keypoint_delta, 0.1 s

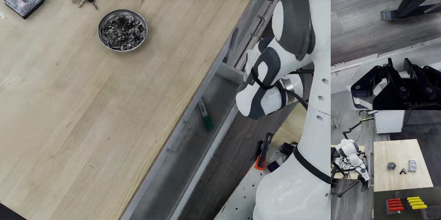R 274 1257 533, 1 100 -3, -73 -1 -69, 34. Camera 1057, 0 93 37, 100 0 0

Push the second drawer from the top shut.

R476512517454496536447490545
